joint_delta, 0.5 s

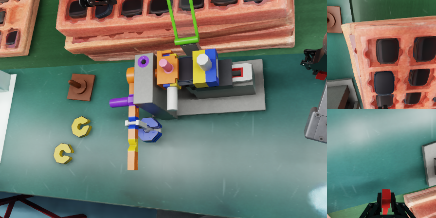R joints 68 67 -93 -105 -30 -31 59, 365 -266 64, 9 8 -99, 27 96 10, 16. L joints -107 26 132 -70 124 -20 55, 501 136 168, 0 -26 -96, 100 -2 1, 2. Camera 149 -197 696, 21 34 -92, 8 -94 -34

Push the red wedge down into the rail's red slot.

R548486530713999416633484 L500500500500500500500499
